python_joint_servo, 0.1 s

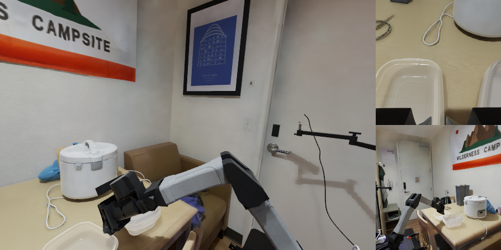R joints 28 128 99 -7 13 9, 544 248 78, 81 16 -57, 20 -98 0, 22. Camera 82 480 520, 57 -81 -14, -81 -58 7
arm.servo_j([0.482, 2.236, 1.728, -0.115, 0.231, 0.162])
arm.gripper.move(0.022)

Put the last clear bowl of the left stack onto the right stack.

arm.servo_j([0.482, 2.245, 1.682, -0.062, 0.236, 0.165])
